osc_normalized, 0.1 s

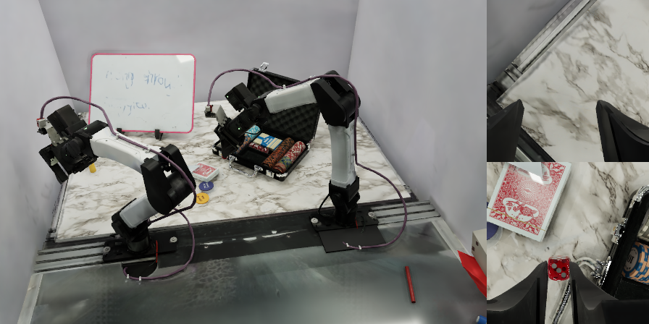R 295 19 90, 24 63 -73, 92 -38 -2, 17. L 167 478 169, 52 54 -66, 72 -70 -1, 61. Camera -797 143 928, 77 -13 -63, -17 -99 0

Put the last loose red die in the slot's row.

[0.016, -0.049, 0.002, -0.001, -0.004, -0.024, 0.76, 0.000, 0.000, 0.000, 0.000, 0.000, 0.000, -0.45]
